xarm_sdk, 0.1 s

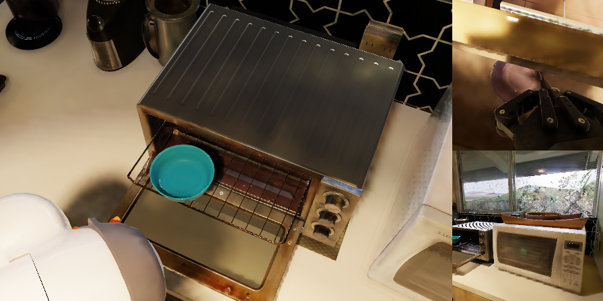R 468 -186 102, -12 -3 -99, 94 33 -13, 4. Camera 0 -143 1145, 28 -46 -84, -85 -52 0
arm.set_servo_cartesian([468.0, -185.7, 102.4, -172.7, -0.5, 109.1])
arm.set_gripper_position(35)

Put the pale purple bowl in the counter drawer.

arm.set_servo_cartesian([478.0, -189.7, 85.2, -173.8, -0.2, 108.1])
arm.set_gripper_position(1)
